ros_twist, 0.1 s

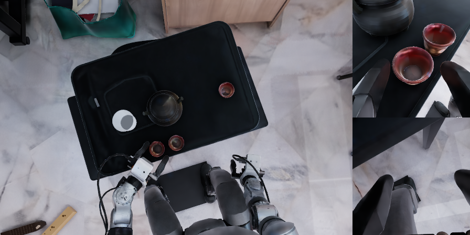R 138 -212 529, 44 -16 -88, -41 -91 -4, 69. L 277 69 736, 54 -72 -44, -79 -62 4, 56. Camera 248 15 1748, 11 -4 -99, -31 -95 0

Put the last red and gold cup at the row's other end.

right_twist: {linear: {x: 0.000, y: 0.000, z: 0.000}, angular: {x: 0.00, y: 0.00, z: 0.00}}
right_gripper: {position: 0.069}
left_twist: {linear: {x: -0.021, y: 0.086, z: 0.071}, angular: {x: -0.19, y: -0.13, z: 0.19}}
left_gripper: {position: 0.069}
